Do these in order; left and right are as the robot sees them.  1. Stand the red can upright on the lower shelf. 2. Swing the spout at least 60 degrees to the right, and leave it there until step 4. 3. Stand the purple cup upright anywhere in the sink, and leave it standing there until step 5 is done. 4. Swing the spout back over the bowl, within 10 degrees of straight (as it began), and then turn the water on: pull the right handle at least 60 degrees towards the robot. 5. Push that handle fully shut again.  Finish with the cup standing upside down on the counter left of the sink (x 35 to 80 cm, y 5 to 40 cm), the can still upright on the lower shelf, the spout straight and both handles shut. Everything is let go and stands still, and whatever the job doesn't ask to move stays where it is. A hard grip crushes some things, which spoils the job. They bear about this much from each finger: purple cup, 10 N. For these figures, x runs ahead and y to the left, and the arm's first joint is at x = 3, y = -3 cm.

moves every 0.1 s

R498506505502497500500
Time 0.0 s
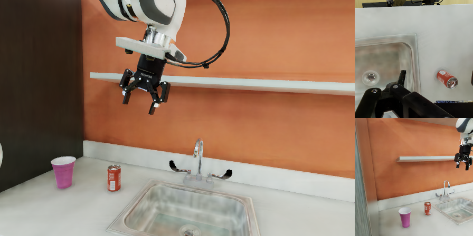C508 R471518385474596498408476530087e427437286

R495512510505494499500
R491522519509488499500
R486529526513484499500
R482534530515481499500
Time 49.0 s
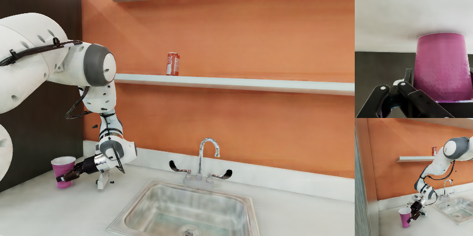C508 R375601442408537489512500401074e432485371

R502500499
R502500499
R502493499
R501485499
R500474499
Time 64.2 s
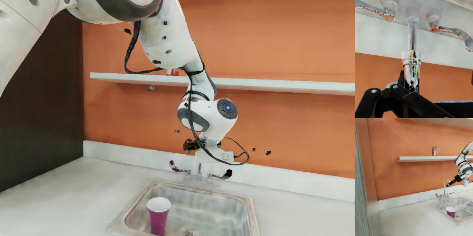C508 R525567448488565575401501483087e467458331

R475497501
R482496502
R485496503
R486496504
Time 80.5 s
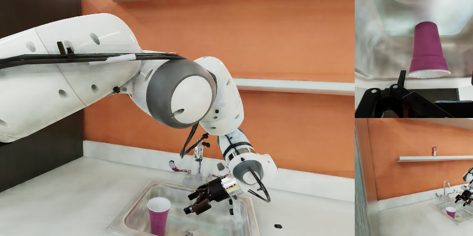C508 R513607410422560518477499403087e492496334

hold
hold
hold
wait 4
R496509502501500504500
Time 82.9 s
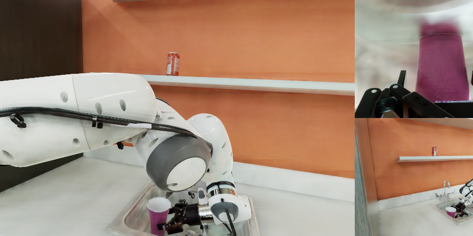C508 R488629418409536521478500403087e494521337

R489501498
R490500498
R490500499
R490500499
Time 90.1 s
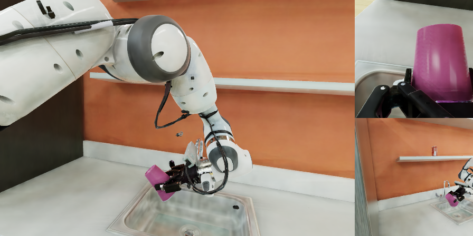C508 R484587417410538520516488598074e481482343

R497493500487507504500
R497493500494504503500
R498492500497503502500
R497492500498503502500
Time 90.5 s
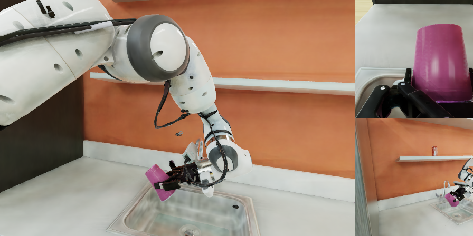C508 R484587417410538520521499598074e480482343

R498493500
R497495499
R497498498
R497499499
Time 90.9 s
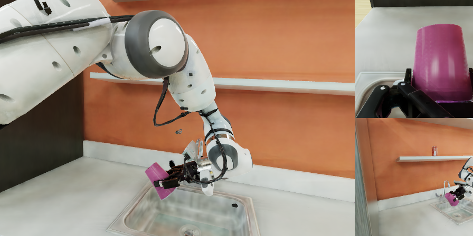C508 R484585417410537521523500597074e480481343

R498501499
R500501500
hold
R501501501
R501501501
R501501501
R501501501
R501501501
R501501501
R501501501
R501501501
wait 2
R489501504
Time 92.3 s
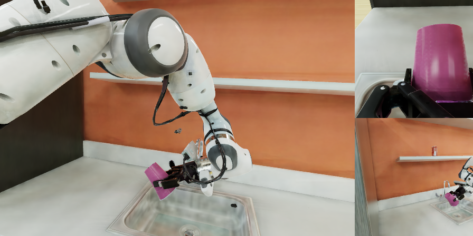C508 R483585417410537521523501597074e479480343

R477501508501500501500
R463501511501500502500
R453501512501500503500
R449501511501500503500
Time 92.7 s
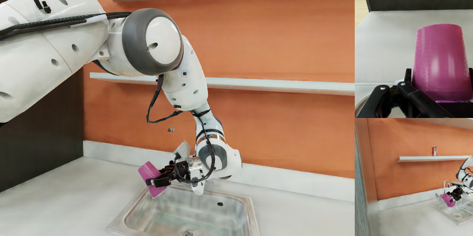C508 R474586421409535521523501597074e477479345

R463499506
R464498505
R463497506501501502500
R457497509502501503500
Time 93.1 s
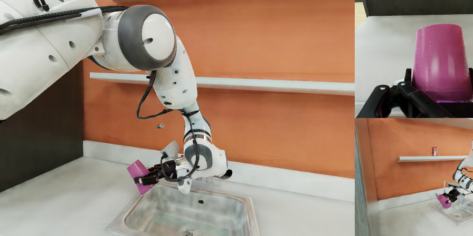C508 R463586424408533522523501597074e473476346

R463498506
R461499507
R459499508501501502500
R455498510
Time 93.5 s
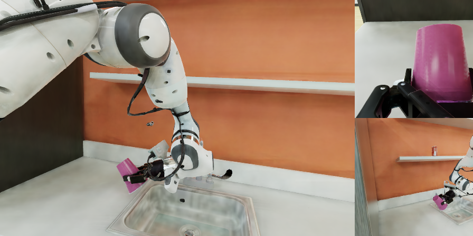C508 R451586427407530523524501597074e470475348

R463498507
R462498507501500502500
R460498508502501502500
R456498510502501503500
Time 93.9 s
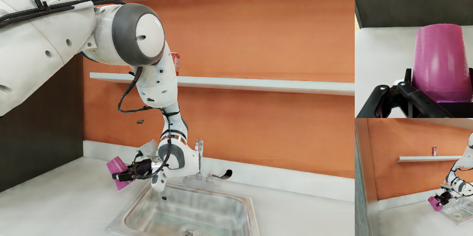C508 R441586430407529523524501597074e467473349

R464499508
R462499508
R461498510501501502500
R456497511
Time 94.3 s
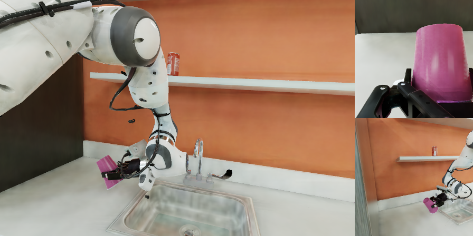C508 R428587434406526524525501597074e464473351

R464497508501500502500
R462498508501500502500
R461498510502501502500
R457498512502501503500
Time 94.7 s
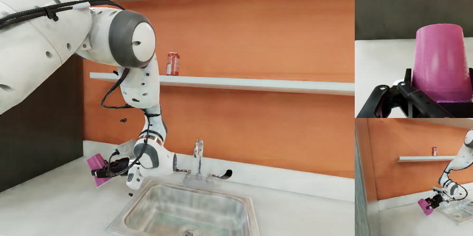C508 R418587436406524524525501597074e462473353

R465499509e487500508
R464500510e487502510
R462502512502500502500
R470502509
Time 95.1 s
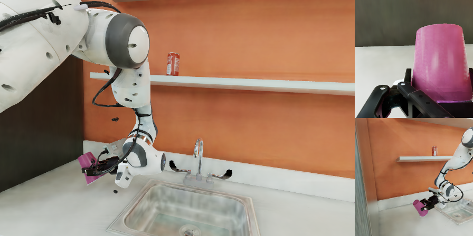C508 R407586439406522525526501597074e458473356

R476510507
R482517506
R495519504
R504519502
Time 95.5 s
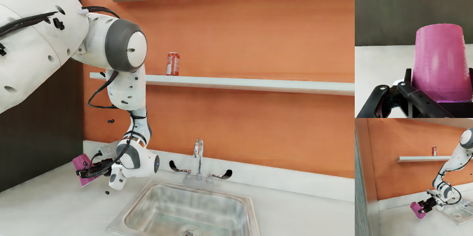C508 R401590439406523524525501597074e456474358

R512515503
R518513502
R521510501
R522509499501500503500
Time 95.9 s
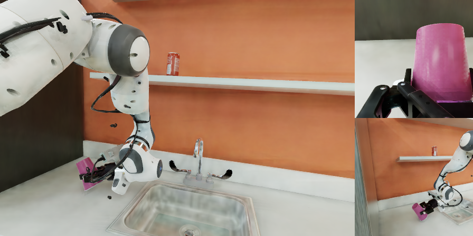C508 R405593439406523526527501596074e457477358

R522509497501499503500
R521510495501498503500
R515510495502497502500
R513509495502496502500
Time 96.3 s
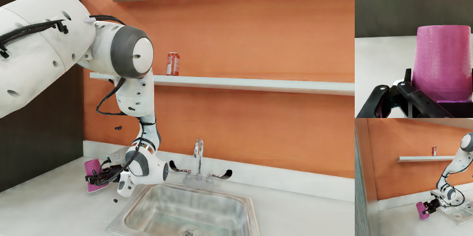C508 R412595439407523528529500596074e460478358

R511508494501496502500
R511507495501496503500
R509506495501497503500
R509504496501497503500
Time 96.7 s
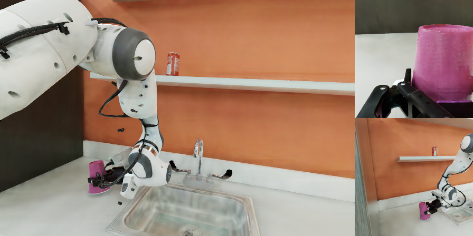C508 R414596438407523528529500596074e461479358

R509503495501497503500
R509502495501496503500
R510501495501496503500
R507500496501496503500
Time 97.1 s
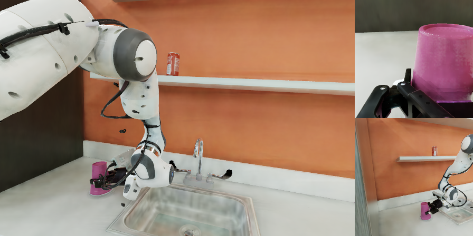C508 R417597437407523528529500596074e462479358

R505500497501497503500
R502500498501497503500
R501500498501497503500
R501500498501497503500
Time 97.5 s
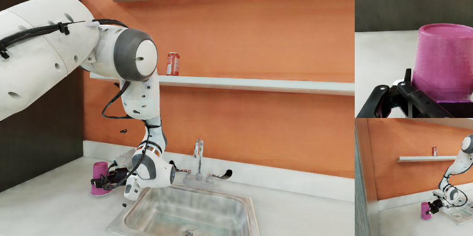C508 R418597437407523528529500596074e462480357

R501500498501497503500
R501500498501497503500
R501500500501498503500
hold
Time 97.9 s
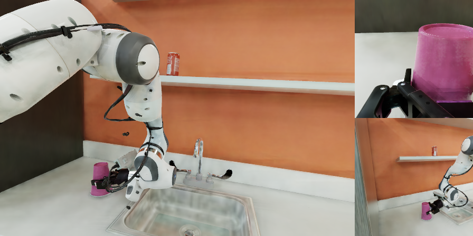C508 R418597436406521526526500597074e464482358

R499499502
R498499501
R498499500
R499499500
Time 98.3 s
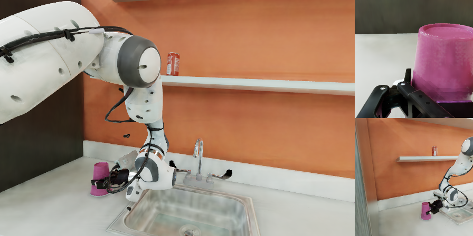C508 R418597436405520525526500597074e464483358

R500499499
hold
hold
R500499499499500499513
R500499499499500499513
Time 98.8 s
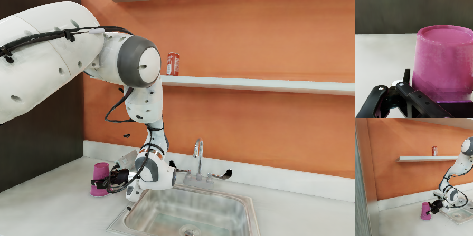C508 R418597436405520525526500597082e464483358

R500499499499500499510
hold
hold
hold
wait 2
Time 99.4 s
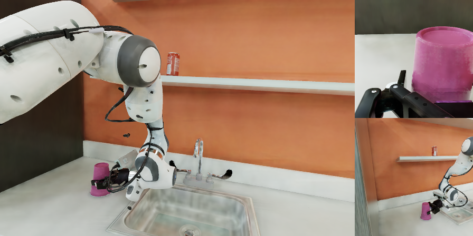C508 R418597437405520525526500597087e464482358

hold
R499501499
R508500497
R516497495
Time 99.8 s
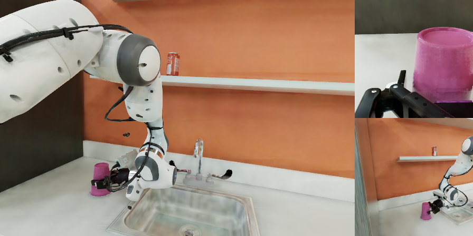C508 R418597436405521525526500597087e464482357

R526491492
R534485491
R543471488
R549460486
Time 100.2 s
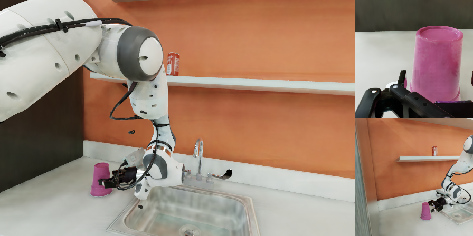C508 R428593434406522525526500597087e466479354

R546450486
R541444488
R530449490
R521456491
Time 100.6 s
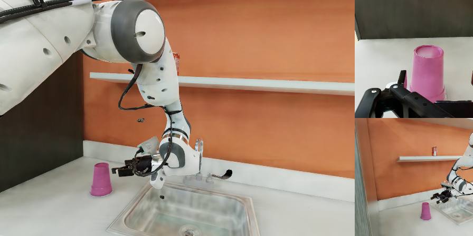C508 R442579431406522526527500596087e467472348

R510472493
R503485494
R499494495
R498497496
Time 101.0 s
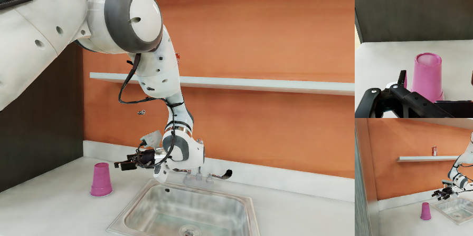C508 R443574430406523526526500596087e466468345

R499498497
R500497498
R501498499
hold
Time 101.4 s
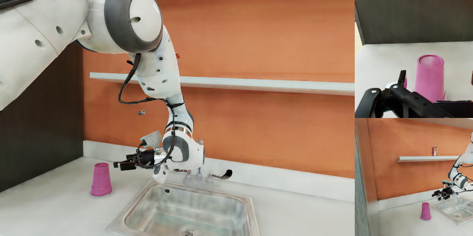C508 R443573429406521525526501597087e467468345

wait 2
R501501502
R501501502
R501501502
R501501502
R501501502
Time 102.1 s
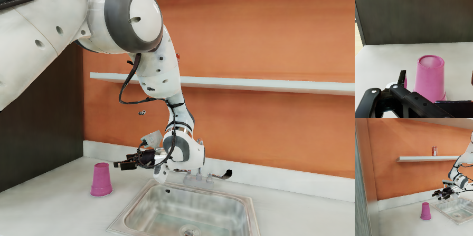C508 R443573429405521525526501597087e467468345

R500501502
hold
hold
hold
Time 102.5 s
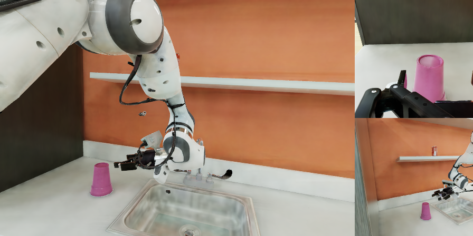C508 R443573429405521525526501597087e467469345

hold
hold
hold
hold
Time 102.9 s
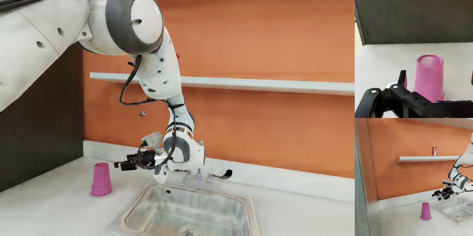C508 R443573429405521525526500597087e467469346

hold
hold
hold
hold
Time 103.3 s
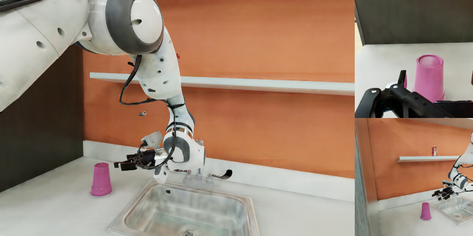C508 R443573429405521525526500597087e467469346

hold
hold
hold
hold
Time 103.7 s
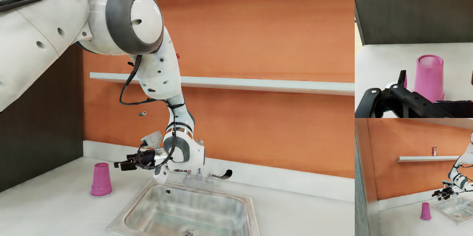C508 R443573429405520525526500597087e467469346

done
